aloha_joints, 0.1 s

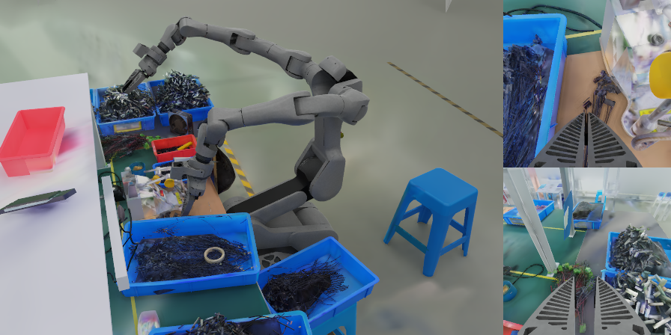R joints 25 -59 -93 -53 72 -54 27, 778 -483 261, 76 13 -64, 17 -99 0, 34. L joints -32 27 133 -61 -144 55 22, 691 222 48, 35 0 -94, -16 -98 -6, 2. Camera 886 1480 1111, -28 -77 -56, -94 34 0
[-0.560, 0.470, 2.328, -1.073, -2.509, 0.964, 0.386, 0.01, 0.441, -1.026, -1.630, -0.920, 1.262, -0.938, 0.472, 0.28]

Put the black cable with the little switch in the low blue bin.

[-0.593, 0.521, 2.337, -1.161, -2.541, 0.939, 0.432, 0.00, 0.441, -1.026, -1.630, -0.920, 1.262, -0.938, 0.472, 0.28]
